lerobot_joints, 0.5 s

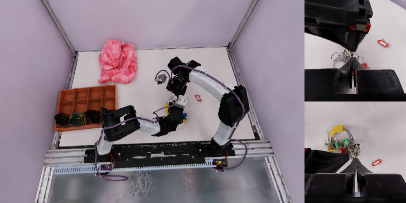R joints 32 103 87 -65 -9 -36, 287 -116 119, 6 23 -97, 94 -35 -3, 3. L joints -74 114 55 45 -53 -8, 259 -112 105, 93 -34 -14, -35 -94 -5, 2. Camera -177 47 947, 47 -2 -89, -5 -100 0
{"right_j1.pos": 32.2, "right_j2.pos": 102.8, "right_j3.pos": 86.9, "right_j4.pos": -64.6, "right_j5.pos": -9.0, "right_j6.pos": -36.0, "right_grip.pos": 3, "left_j1.pos": -73.7, "left_j2.pos": 113.9, "left_j3.pos": 55.3, "left_j4.pos": 45.3, "left_j5.pos": -53.2, "left_j6.pos": -7.6, "left_grip.pos": 2}

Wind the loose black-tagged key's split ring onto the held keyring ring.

{"right_j1.pos": 32.7, "right_j2.pos": 102.9, "right_j3.pos": 87.9, "right_j4.pos": -64.3, "right_j5.pos": -8.7, "right_j6.pos": -36.3, "right_grip.pos": 0, "left_j1.pos": -73.8, "left_j2.pos": 113.9, "left_j3.pos": 55.9, "left_j4.pos": 43.7, "left_j5.pos": -54.1, "left_j6.pos": -7.4, "left_grip.pos": 0}
